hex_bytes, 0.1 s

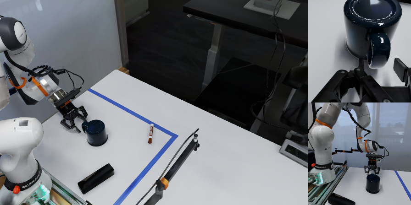R -356 1007 855, 63 62 -46, -59 0 -81, 55. Camera 1045, 0 70 72, 100 0 0

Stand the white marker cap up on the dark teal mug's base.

8BC7E274C7E17D482062F
